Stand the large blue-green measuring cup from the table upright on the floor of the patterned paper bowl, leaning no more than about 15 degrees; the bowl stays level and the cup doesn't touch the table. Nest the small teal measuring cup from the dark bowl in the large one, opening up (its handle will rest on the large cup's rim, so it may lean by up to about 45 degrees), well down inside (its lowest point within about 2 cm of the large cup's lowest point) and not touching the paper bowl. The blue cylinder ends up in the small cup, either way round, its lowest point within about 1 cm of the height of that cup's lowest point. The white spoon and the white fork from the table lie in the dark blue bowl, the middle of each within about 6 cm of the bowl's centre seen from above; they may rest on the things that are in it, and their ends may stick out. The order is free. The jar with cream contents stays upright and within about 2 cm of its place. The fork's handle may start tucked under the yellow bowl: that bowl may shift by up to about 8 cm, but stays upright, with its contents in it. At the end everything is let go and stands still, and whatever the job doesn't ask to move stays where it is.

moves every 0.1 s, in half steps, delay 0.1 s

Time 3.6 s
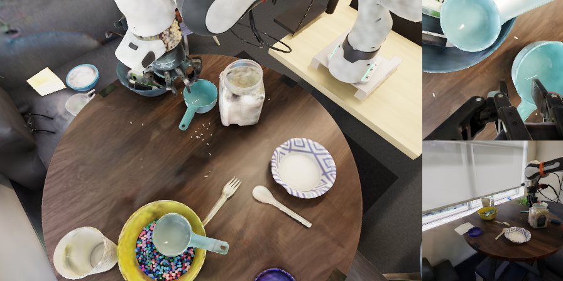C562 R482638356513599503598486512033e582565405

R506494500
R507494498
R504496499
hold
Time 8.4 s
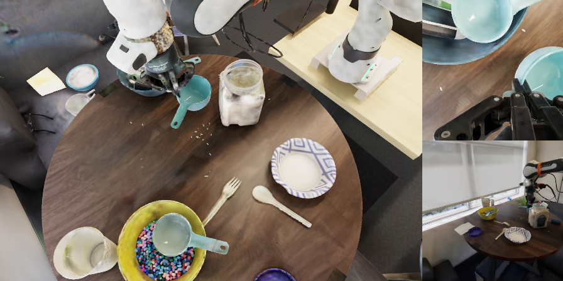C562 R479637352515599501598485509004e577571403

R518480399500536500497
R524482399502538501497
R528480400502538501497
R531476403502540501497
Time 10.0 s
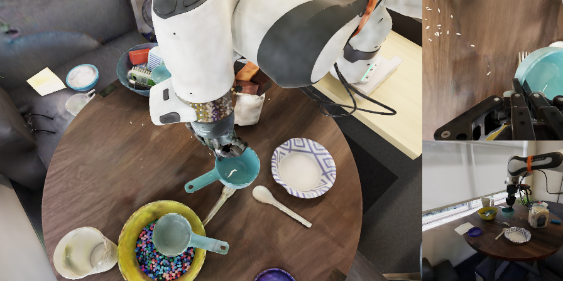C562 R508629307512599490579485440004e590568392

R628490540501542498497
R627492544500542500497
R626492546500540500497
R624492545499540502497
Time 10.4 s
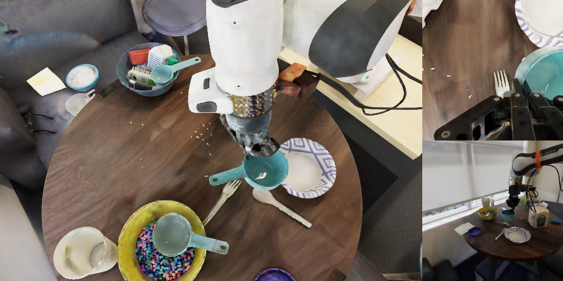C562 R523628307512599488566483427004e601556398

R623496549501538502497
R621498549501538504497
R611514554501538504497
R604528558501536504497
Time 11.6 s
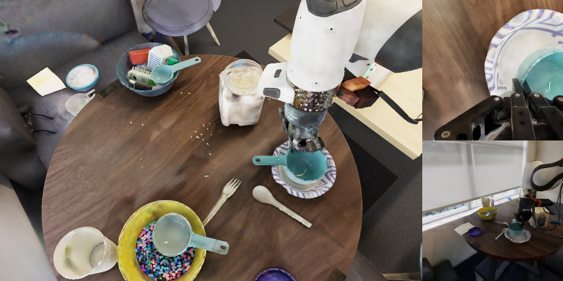C562 R549641316509599486539483409004e616544415

R515510513498504506497
R515510513
R515512513
R515516513
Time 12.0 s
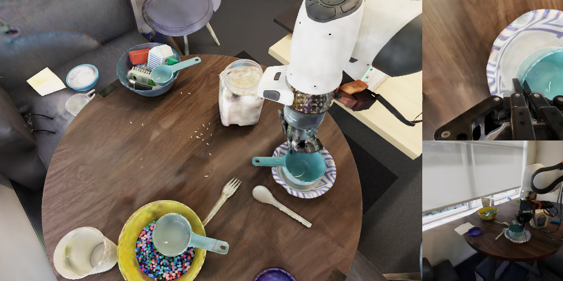C562 R549643316508599485539483409004e616544415

R516512511
R514508510
R514502508
R512500508
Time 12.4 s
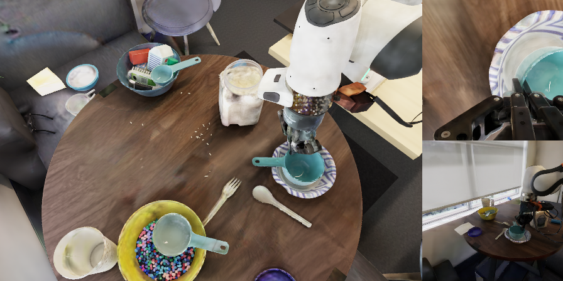C562 R549645317508599485538483409004e616544415

R512498508
R512498508499502504514
R512498508501502502514
R512496510501502502512
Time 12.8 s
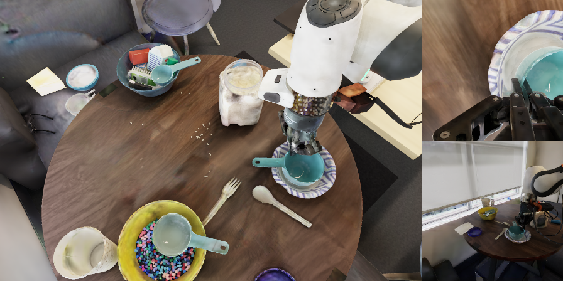C562 R549646316507599485538483409010e617544415

R508494508
R504496507
R500498506
hold
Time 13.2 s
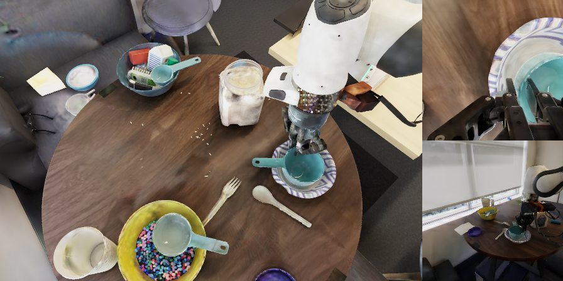C562 R551645317506599485538484409018e618543416

R496502499
R496502499
R496502499
R497502497
R497502497
R497502497
R497502497
R497502497
R497502497
R497502497
R497502497
R497500497
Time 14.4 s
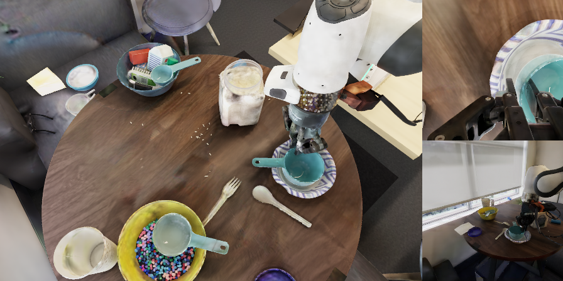C562 R551645318506599485538484409018e618543417

R497500497
R497498497
R497498497
R496498499
hold
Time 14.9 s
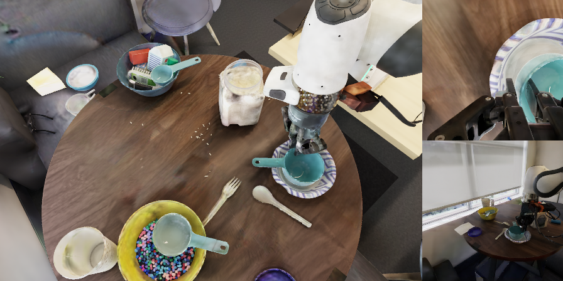C562 R551645318506599485538484409018e618543416

hold
hold
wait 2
R501460504
R500422506
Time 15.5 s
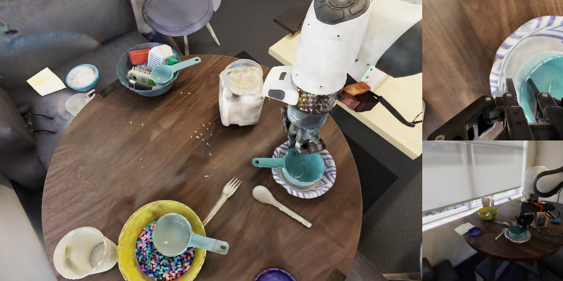C562 R550645317506599485538484409018e618543416

R496382515
R494352527
R486344544502500501500
R478346556501500502500
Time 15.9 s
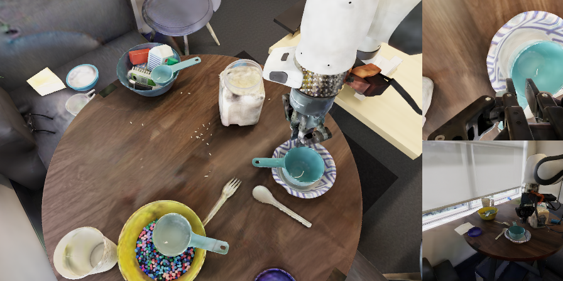C562 R548630318505599485538484409018e619543419

R470374562501500504500
R468400564503498505500
R463430564503496505529
R461448566505494505529
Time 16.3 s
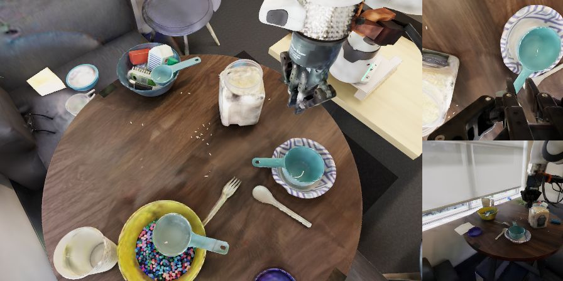C562 R542610326502599485537485408019e621541425

R456464569505494505526
R455472572505492505516
R454482574503492505506
R454488574503492505500
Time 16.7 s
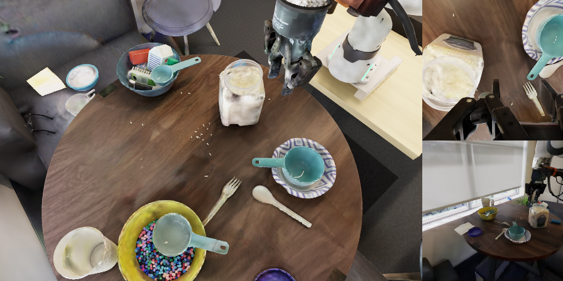C562 R533605335498599487538488408048e621541427

R454496576503492505500
R454502574502492507500
R455508572502492507500
R455514572502492509500
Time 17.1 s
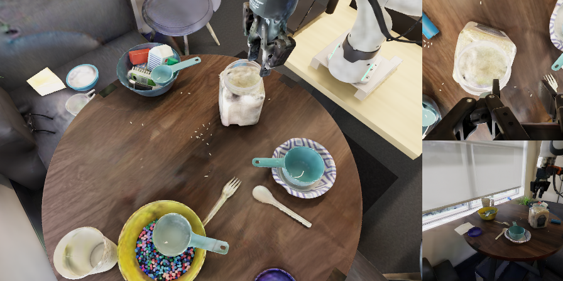C562 R524604346495599488539491408047e620541429

R455520571500492508500
R456524569499492510500
R456528569499490510500
R456528569499490510500
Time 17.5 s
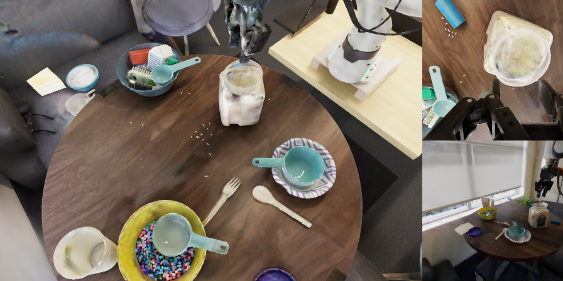C562 R514606356491599490540495409047e620541430

R456528567499490510500
R456528567499492510500
R456528567499492510500
R454530566499492510500
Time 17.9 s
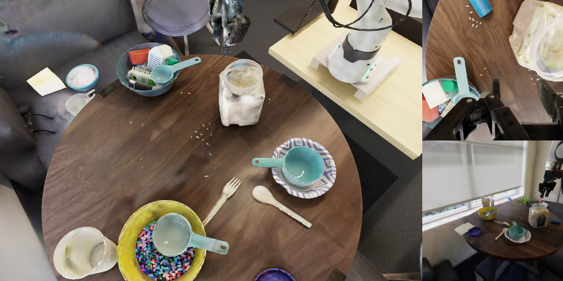C562 R506610367487599491542497409047e619541431

R453534564499492510500
R452540559499492510500
R454552553502492509500
R455562548502492509500
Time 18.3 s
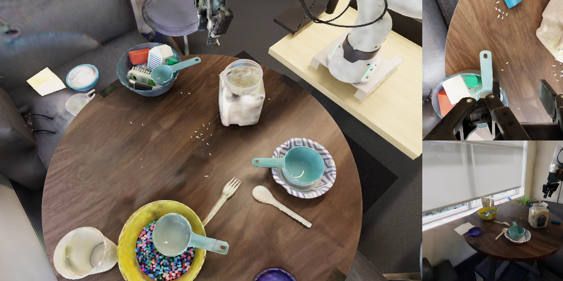C562 R497613377482598491543499410047e618541432

R465572536502492509500
R473572523500492506500
R483564516501492504500
R494544507499494504500
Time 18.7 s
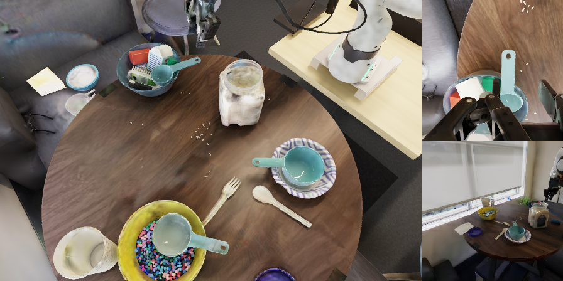C562 R491622383479598493544502410047e615542431

R498536501497494503500
R502532499497494503500
R502530499495494503500
R504530499496494501500
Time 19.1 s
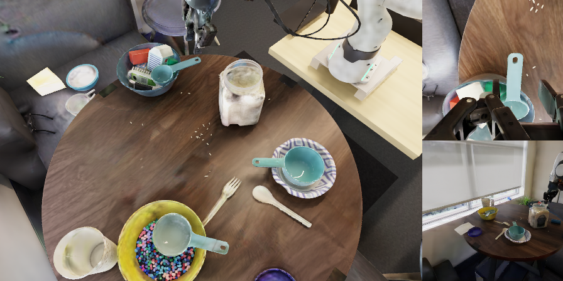C562 R489628384478597493545504411047e613542429

R504528499496494501500
R505528497496496501500
R504528495496496501500
R505526495496496501500
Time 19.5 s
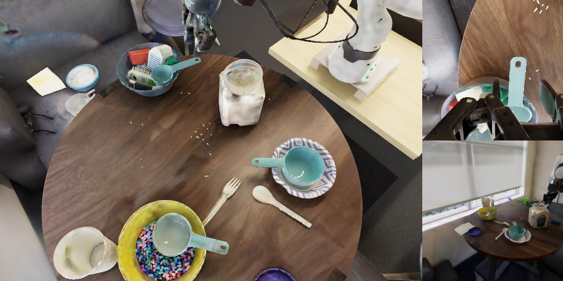C562 R489631384478597494545504411047e613543429

R505520495496496501500
R505514495494496500500
R507510496493496502500
R507508496493496502500
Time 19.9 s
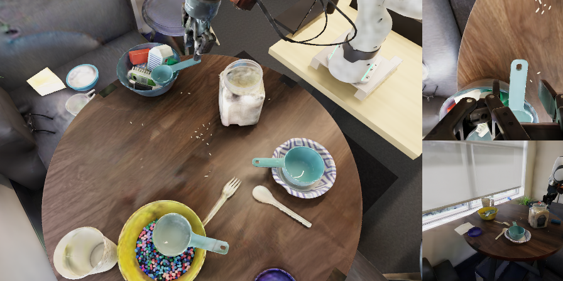C562 R488633384478597494545505411047e612543428

R509506496494496500500
R509506496494496500500
R509504496494496500500
R509502498
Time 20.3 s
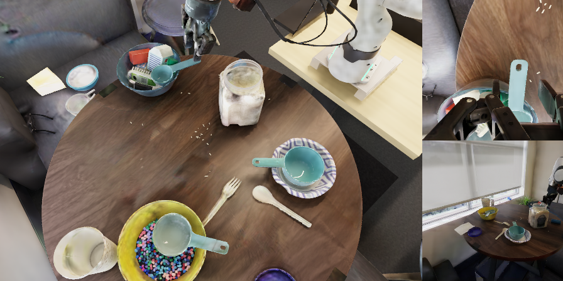C562 R488634384478597493546504411047e612543428

R509498498
R508496500
R506494500
R502496499
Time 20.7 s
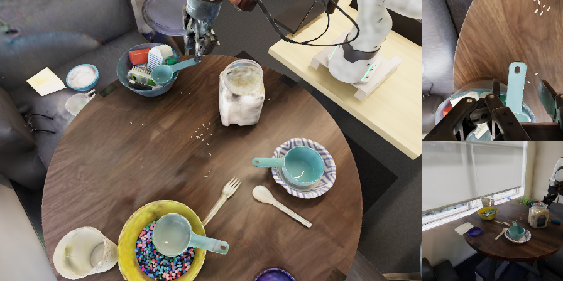C562 R489634384477597491547503412047e613543429

hold
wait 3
R497516497
R495526496501500498500
R493534496
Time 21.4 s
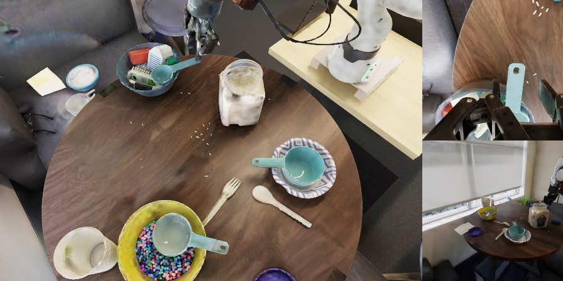C562 R490634384478597490547502412047e613542429

R490536497501500496500
R488528499
R485524500
R485522502
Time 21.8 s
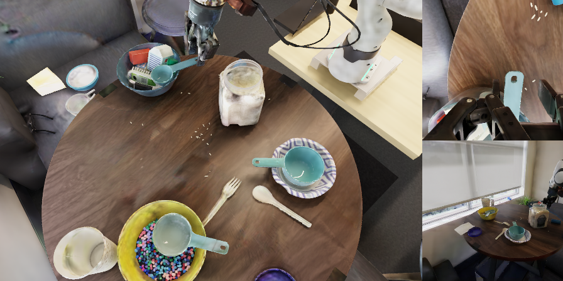C562 R490638383479597490547501412047e612543428

R485522502
R485524502
R487522503
R487518503
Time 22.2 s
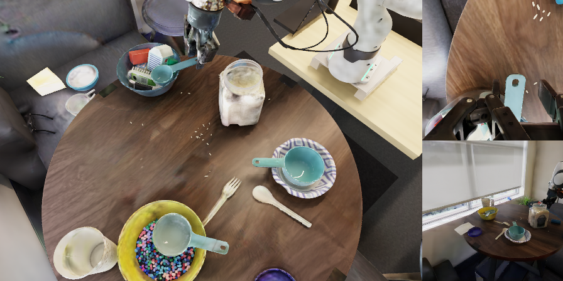C562 R490641383480597490547501412047e611543427

R489512503
R489508503
R491506504
R491504504
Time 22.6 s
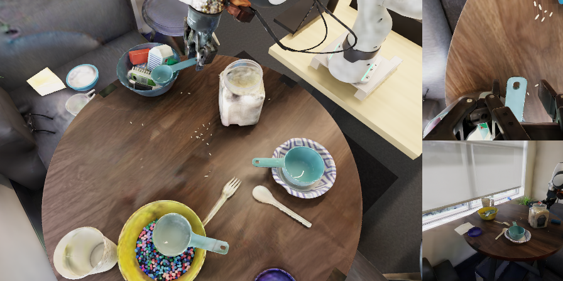C562 R489642383480597490547501412047e610544426

R491504504
R491504502502500501460
R491504502502500501460
R494502500502500501460
R494498498502500501468
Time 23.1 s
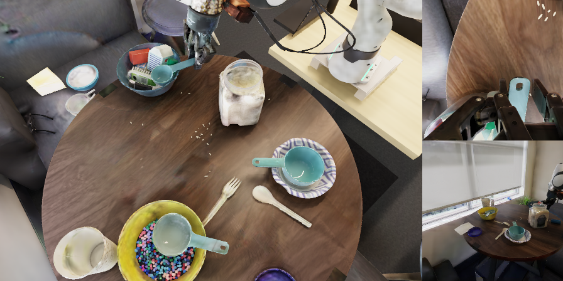C562 R489643383479597491547501412028e610544426

R496496499502500501478
R496496499500500500480
R496496499500500500480
R498496499500500500480
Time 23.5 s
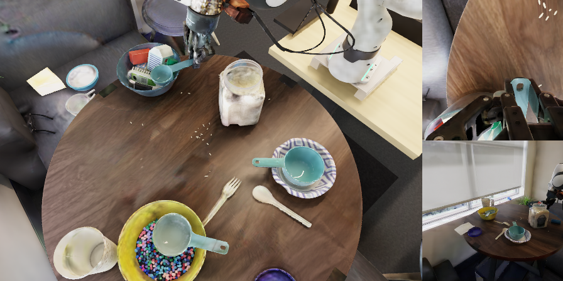C562 R488643383479597491547502412021e610544426

hold
hold
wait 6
R502460501
R502420499
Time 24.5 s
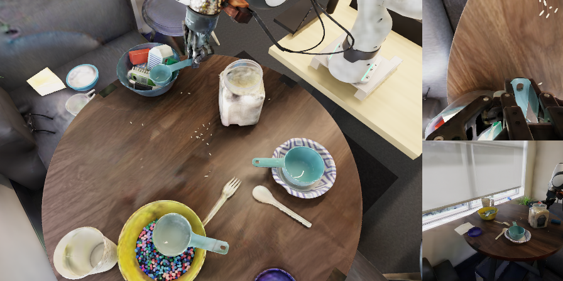C562 R488642383479597491547502412021e610544426

R507378491501502498490
R514348485500506500490
R528346468501510498490
R536354452501516496490
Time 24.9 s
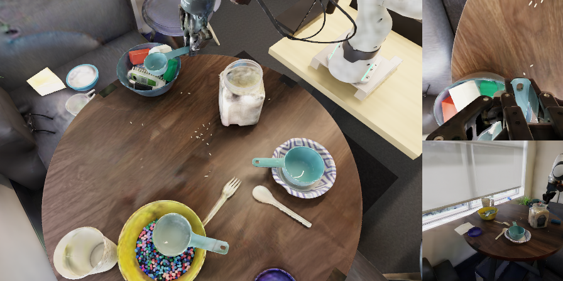C562 R488627381480597490547500412021e611543427

R542390439504520495490
R542420433504522495490
R541452428505524495490
R541472428506524493490
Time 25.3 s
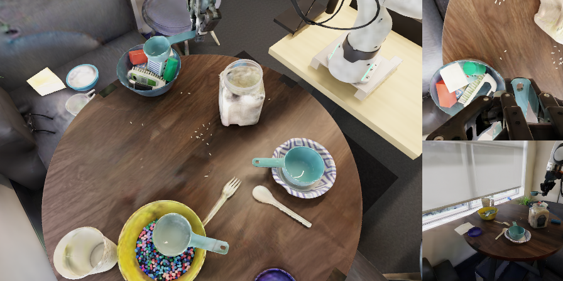C562 R494609371483598489541497409021e614542428

R540486426506526493490
R536494425506526493490
R534504422506528493490
R534508422506528493490
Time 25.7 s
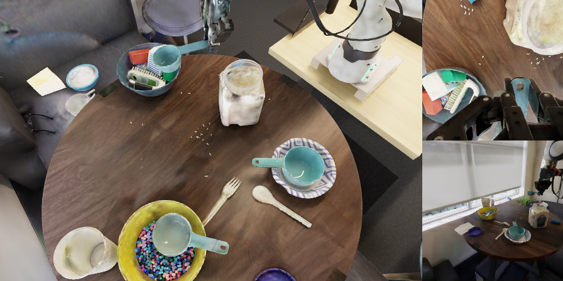C562 R501606359486599491531496405021e614543425

R536512423504528493490
R541512422504528493490
R544512423502528492490
R549512422502528492490
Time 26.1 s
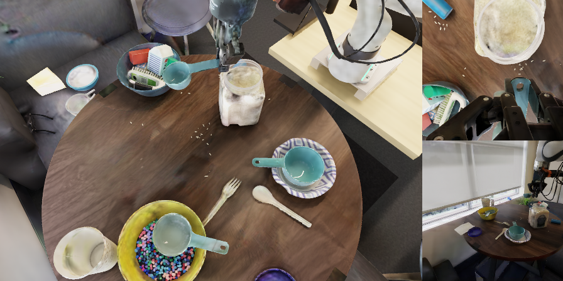C562 R508608347489599493520496402021e613544421

R553512423500528492490
R557512424500528492490
R560512426500528492490
R562512428500528492490
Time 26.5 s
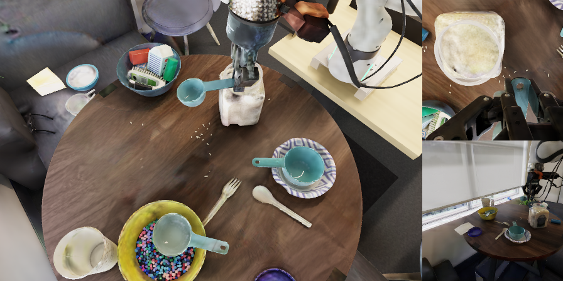C562 R516610336492600495509495400021e612545417

R566512429498528491490
R567512432499528489490
R570512435501528490490
R572512437501528490490
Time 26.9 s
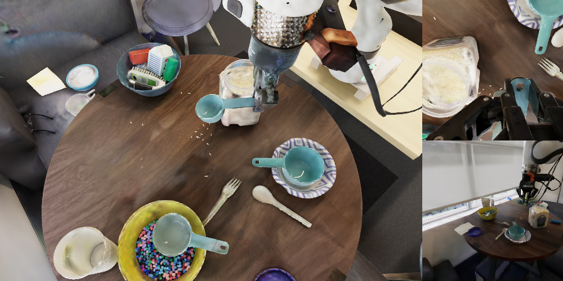C562 R526612326496600495498494400021e613545414

R575512440500528492490
R579512441500530492490
R582512446500530492490
R583514449501528490490
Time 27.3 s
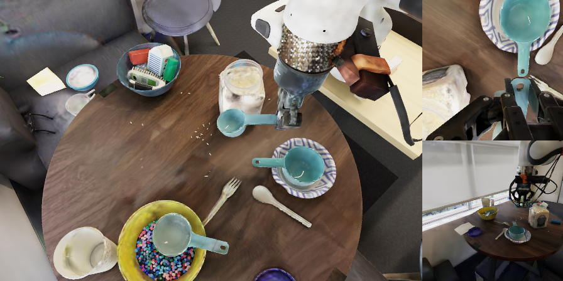C562 R536614316499600495486494401021e614546412

R586516453501528490490
R587518456501528490490
R587518458501528490490
R590520459499528489490
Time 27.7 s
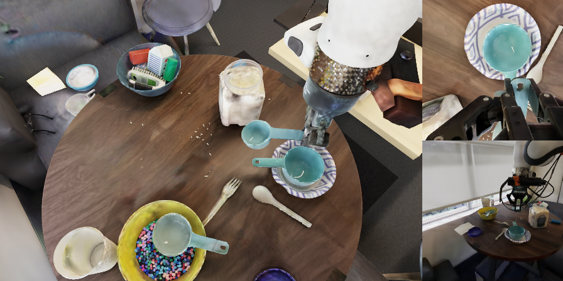C562 R548615308503600494475495403021e615546410

R590520461499528489490
R590522461498528491490
R563518474500522494490
R556524476499522496490
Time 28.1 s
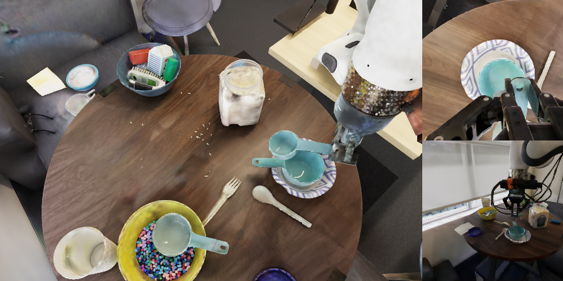C562 R561617301508600494465497406021e617546409

R548528476497522495490
R546532476497522495490
R536528481497518497490
R529532487499516498490
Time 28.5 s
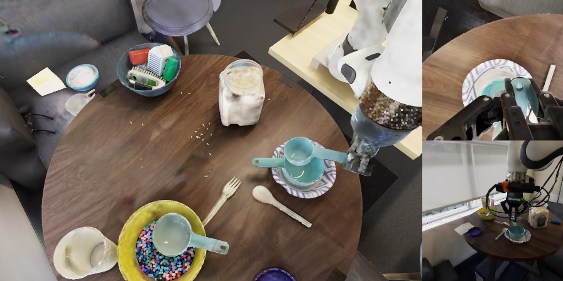C562 R567619298510599493458498409021e618546408

R521534493497514497490
R516534494497514497490
R516532496497514497490
R516530496498514499490
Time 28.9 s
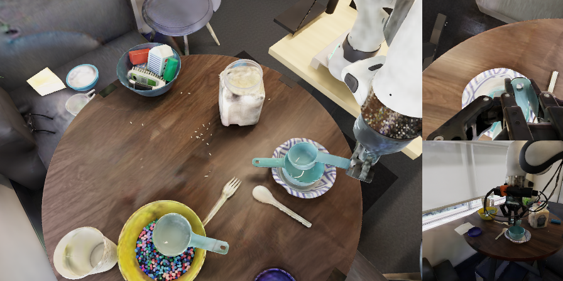C562 R569623297511599493455499411021e618546407

R516528496498512499490
R516528496498512499490
R516526496498512499490
R513520497498510499490
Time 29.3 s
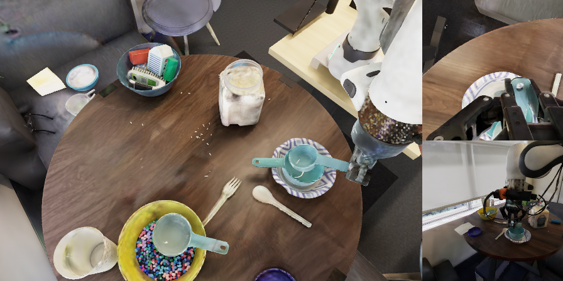C562 R570626296511599493452499412021e618546407

R511516497496508499490
R511510497496508499490
R511508499498508499490
R510508501498508499490
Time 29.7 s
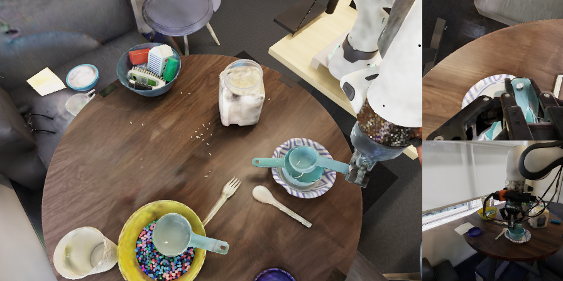C562 R570627296512599492451499413021e618546407

R508508500498508499490
R508508500
R508504502
R507500504
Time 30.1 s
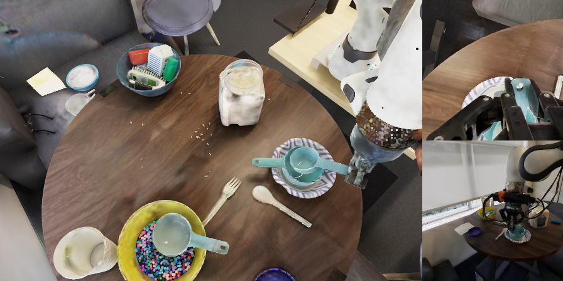C562 R571628295512599492449499414021e618546407

R505496505
R503494505
R501494504
hold
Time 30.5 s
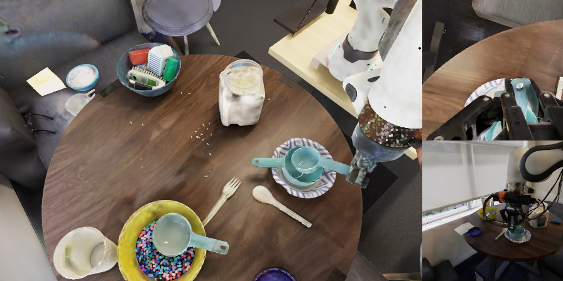C562 R572628296512599491448499414021e619546407

hold
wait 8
R497518497
R495534495
R495544495
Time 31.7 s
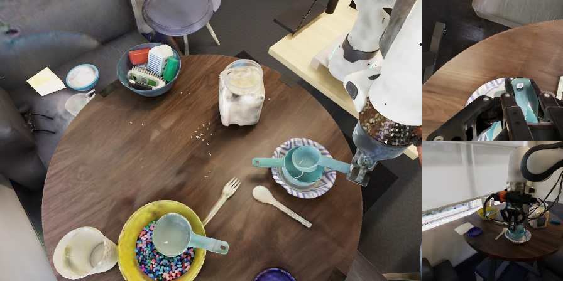C562 R572629296512599491448498415021e619546408

R497536495
R497532495
R499526496
R499524496
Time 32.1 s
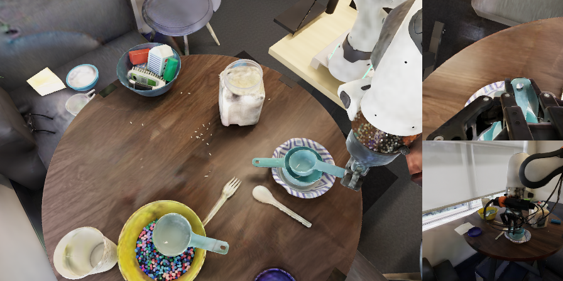C562 R571634296512599491447499415021e618546407

R501518496
R501518498
R501520498
R501522496
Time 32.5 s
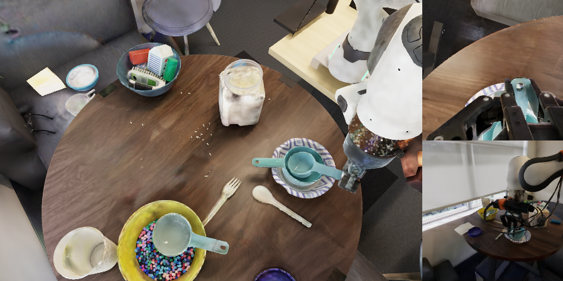C562 R571636296512599491447499415021e618547406

R501520496
R501516496
R501510496
R501506496
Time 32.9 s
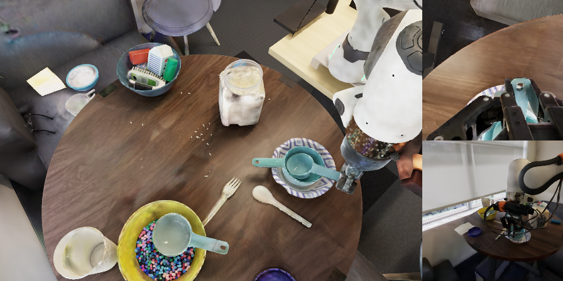C562 R571639296512599491447499415021e618547406

R501502496
R501502496498496501514
R501502496498496501514
R501502498499496502514
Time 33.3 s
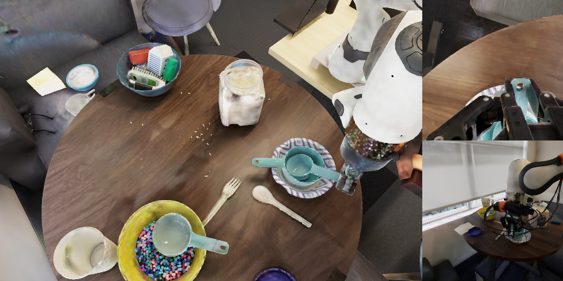C562 R571639295511599491447498415025e618547406

R502502501500498500506
hold
hold
hold
